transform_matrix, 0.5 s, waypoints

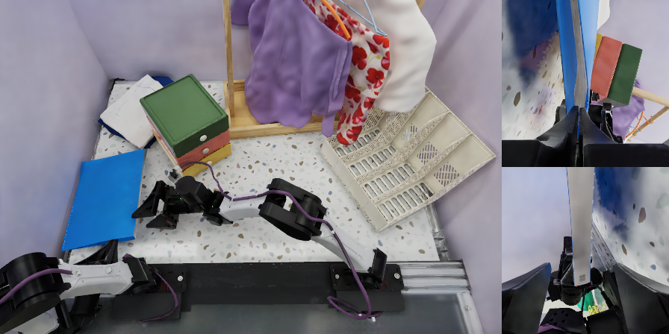R 162 332 79, 5 96 -27, -7 -27 -96, 73. L 92 412 72, 97 7 -24, 21 26 94, 3. Camera -157 31 973, 48 -1 -88, -1 -100 1
right matrix: 0.996 -0.074 0.046 0.162 -0.064 -0.271 0.960 0.332 -0.058 -0.960 -0.275 0.079; gripper: 0.073
left matrix: -0.128 0.214 0.968 0.092 0.964 0.257 0.070 0.412 -0.234 0.942 -0.240 0.072; gripper: 0.003

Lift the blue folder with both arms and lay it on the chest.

right matrix: 0.996 -0.077 0.051 0.171 -0.070 -0.261 0.963 0.353 -0.061 -0.962 -0.265 0.078; gripper: 0.074
left matrix: -0.101 0.218 0.971 0.093 0.962 0.269 0.039 0.404 -0.252 0.938 -0.237 0.073; gripper: 0.000
